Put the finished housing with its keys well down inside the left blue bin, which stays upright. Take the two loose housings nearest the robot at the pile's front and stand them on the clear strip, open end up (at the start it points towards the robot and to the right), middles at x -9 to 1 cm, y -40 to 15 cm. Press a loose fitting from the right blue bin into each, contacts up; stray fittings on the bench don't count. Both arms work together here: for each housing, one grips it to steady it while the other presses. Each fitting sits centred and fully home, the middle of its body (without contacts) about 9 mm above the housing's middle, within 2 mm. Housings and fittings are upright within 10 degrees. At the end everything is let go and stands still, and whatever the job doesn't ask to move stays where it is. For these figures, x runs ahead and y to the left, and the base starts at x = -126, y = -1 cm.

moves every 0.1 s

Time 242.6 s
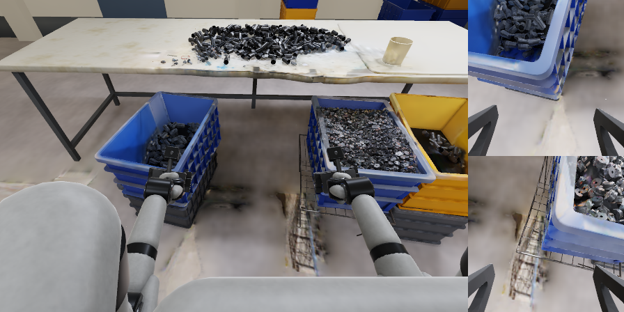C545 R587661382514567573598479501090e577606266 L448661382489566574598518498089e457606265

R498499498497497499460 L502497498497504502461 B500500499
R497499495493495497460 L507493496495508503461
R494497491488491495460 L509488493490515506475
R495492492486488493479 L511483493488519508495
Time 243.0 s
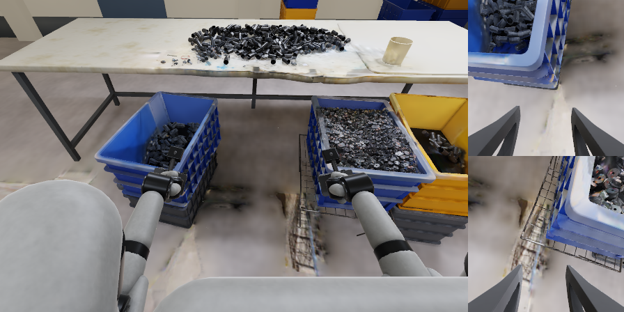C545 R584663378510575565596476513036e581604267 L450659378496574567596521483048e451603265

R495489491484486491500 L509477493486522510500
R496489489481485490500 L509476490485524510500
R495489489481485491500 L508475490484524511500
R498487490481485490500 L506475490484524512500
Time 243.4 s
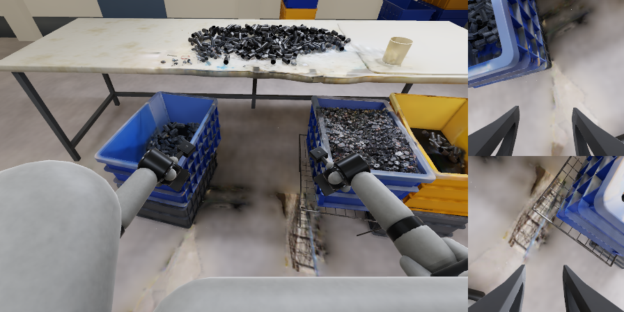C545 R579660372507589544587473541034e590595274 L456652373505588547581524447049e437590271

R499488489481485489500 L507474490484524511500
R499488489481485490500 L505473491485524511500
R499486491481485490500 L504474491484524512500
R500485491482486490500 L504474491484523512500
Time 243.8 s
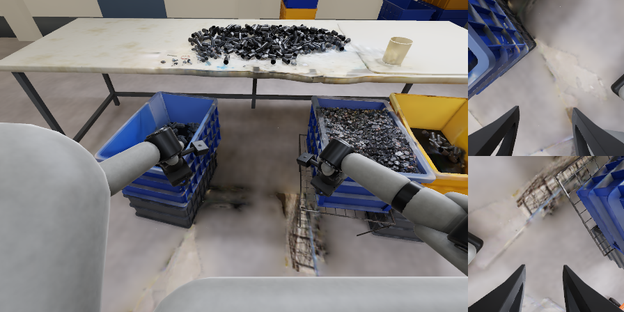C545 R575659365511598519570479568034e593579286 L460645366504598522554516417049e430570282

R499484493482486490500 L506472494486524511500
R498485492482485490500 L507472495487525510500
R498484490484483492500 L506474494489527508500
R500484488486481494500 L506475494490529506500
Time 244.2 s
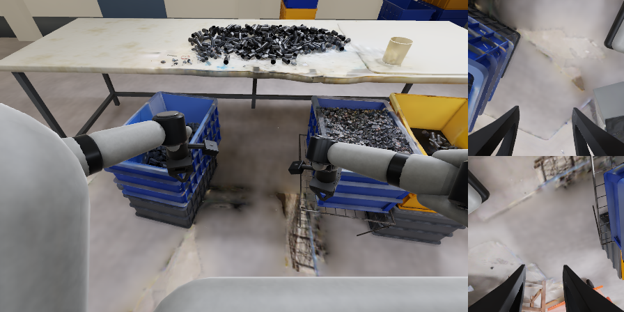C545 R574656357522597496549492587034e591564295 L464636363497600503517504402049e431553288

R514487478488479496500 L503477494493530505500
R526489469490477498500 L499479494496530503500
R541491462494478502500 L498481493498530501500
R546492461497479505500 L499482493498531500500
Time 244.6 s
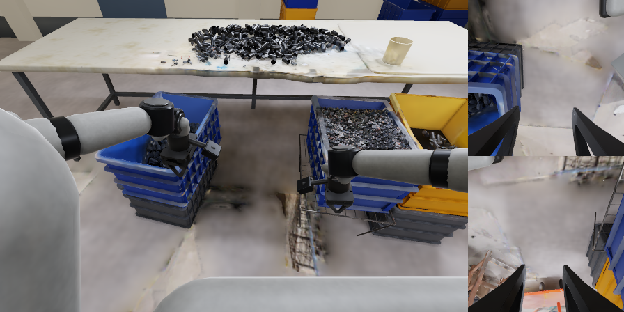C545 R582654343523597492517504598034e601552289 L465628361495600500474499404049e428544286

R551494459500481505500 L499484493498531500500
R551495458500481506500 L498483494499530499500
R548494458500480507500 L498483494499530499500
R549493459501481506500 L498481496499530499500
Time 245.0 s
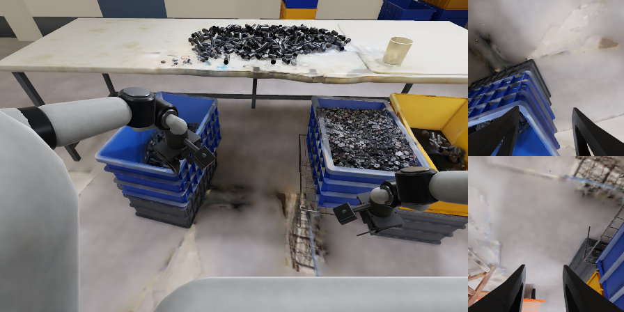C545 R599653326514599497486505599034e615539272 L466622357497600500434498425049e425540283

R547494459501481506500 L497481497499530500500
R545495458500481507500 L498482496499531500500
R541495462500483506500 L498484496499527499500
R539496465500486505500 L499486498500523499500
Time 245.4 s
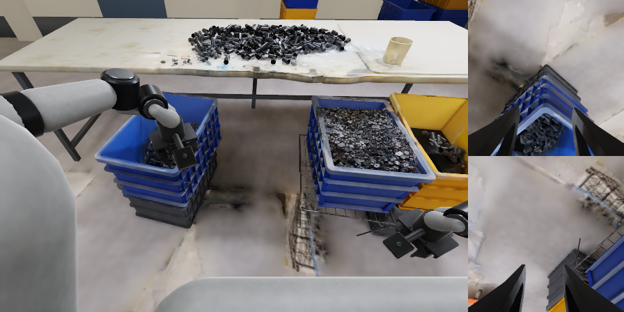C545 R615651311504600500459502591034e619530260 L465616355498600499409498458049e425537283

R528499471499489504500 L501489499500518499500
R522499478499491503500 L504491499500515499500
R513499486500494503500 L504493501500510499500
R509499490500496502500 L503495501500507499500
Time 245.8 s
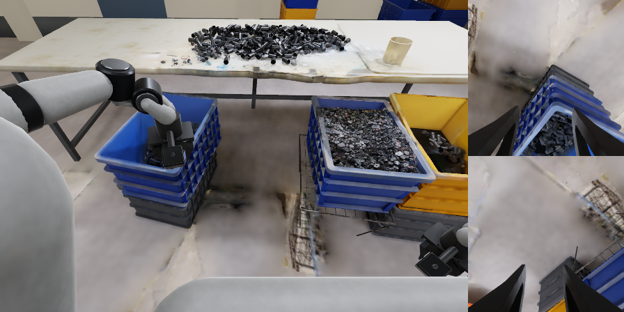C545 R622651303500600499448501586034e620528257 L464613354498600498403498474049e426537284

R506499495 L504497501500504499500
R503499499 L504498501
L503498502
L503498502
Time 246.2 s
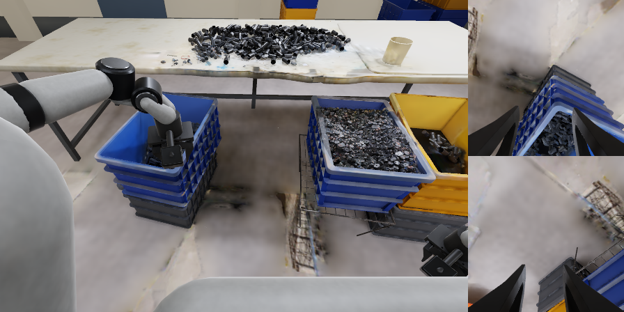C545 R623651302499600499447501585034e620528256 L465613354498600498403498476049e426537285

L503498502
L503498501
hold
hold
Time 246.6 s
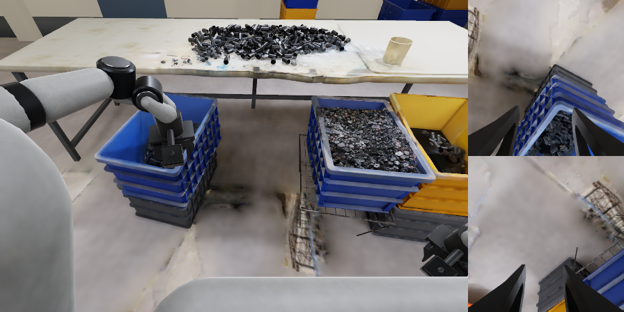C545 R623651302499600499447500585034e620528257 L465612354499600498403498477049e427537285

B505501498
B510502497
B515503496
B518505496
B519505496
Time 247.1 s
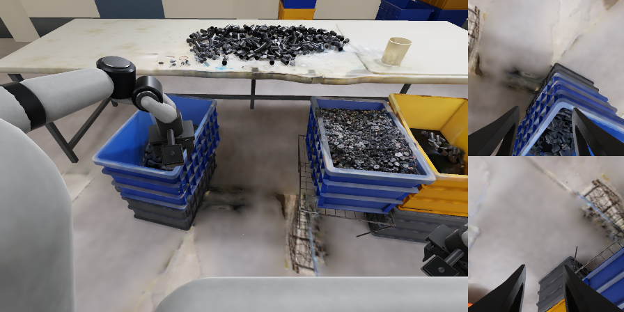C545 R623650306499600499448500586034e619526260 L465610359499600498403499478049e426535290

B519506496
B519505496
B520505496
B520505496
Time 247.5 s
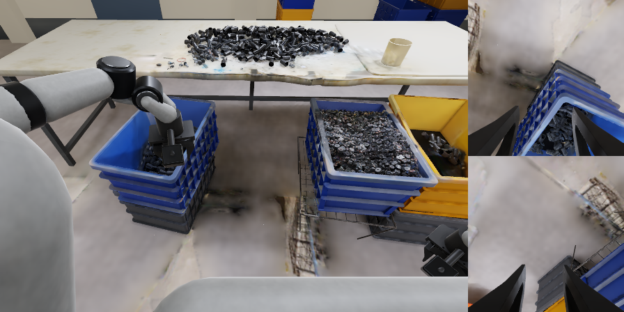C545 R623648301499600499449500586034e619524255 L466609356499600498402499479049e426534287

B520505496
B520506497
B519506496
B519506496
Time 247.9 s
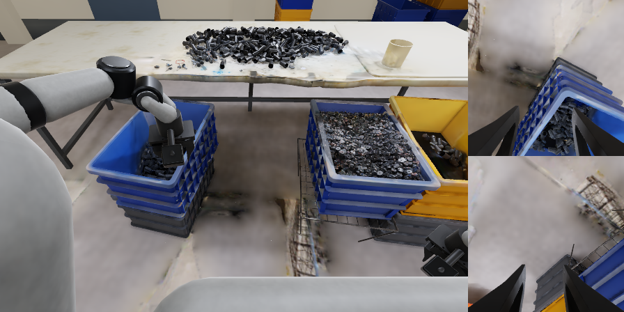C545 R619648302499600499448500585034e615524256 L461609355499600498403499478049e422534286

B519505496
B519505496
B519505496
B520505496
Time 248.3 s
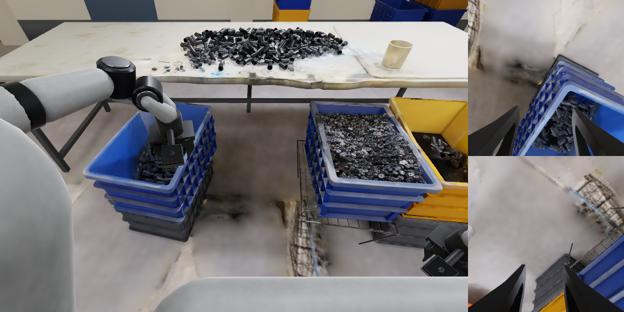C545 R621654300499600499447500585034e618530254 L463615352499600498403499477049e424540282

B520506496
B520506496
B519506496
B519505496
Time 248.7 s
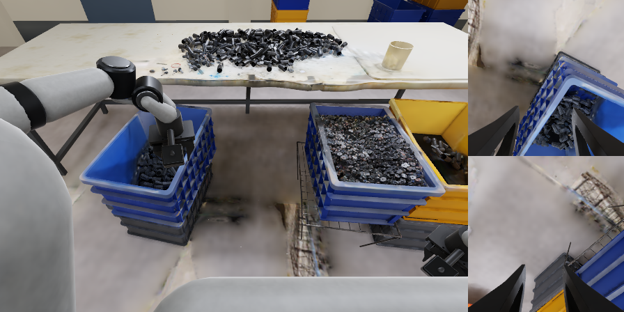C545 R619648302499600499449500586034e615524256 L463609358499600498402499479049e422533289

B519505496
B519505496
B520505496
B520506497
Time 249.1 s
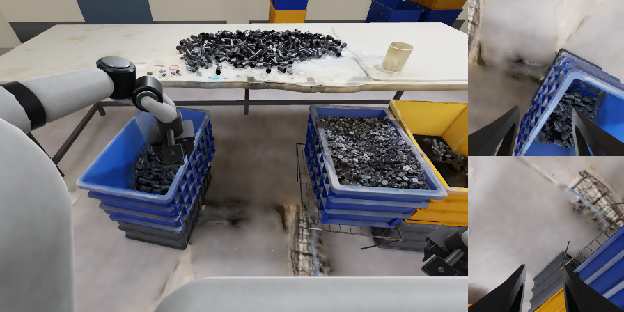C545 R621647302499600499448500586034e618523256 L464608355499600498402499478049e424533286

B519506496
B519506496
B519505496
B519505496
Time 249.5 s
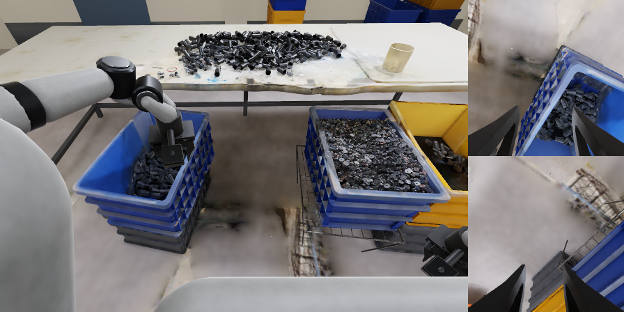C545 R618653305499600499448500585034e614529259 L460614358499600498403499478049e421538289

B520505496
B520505496
B520505496
B519506496
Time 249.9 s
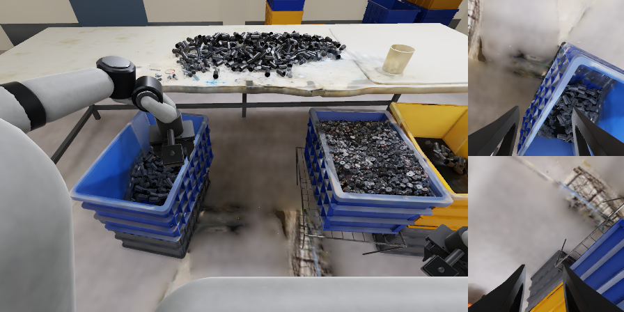C545 R625648300499600499447500585034e622525254 L467609352499600498403499477049e428534283

B519506496
B519506496
B519505496
B519505496
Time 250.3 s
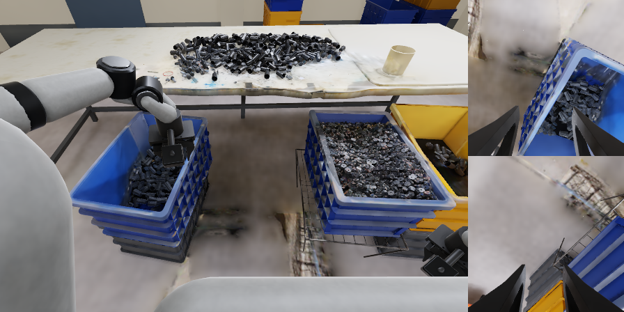C545 R621649302499600499448500585034e618525257 L463610355499600498403499477049e424535286

B519505496
B519505496
B520506496
B520506496
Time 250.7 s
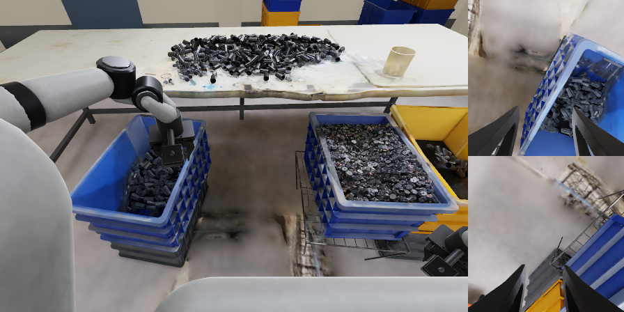C544 R622648303499600499448500585034e619524257 L464609357499600498403499478049e425534287

B520506496
B519505496
B519505496
B519505496
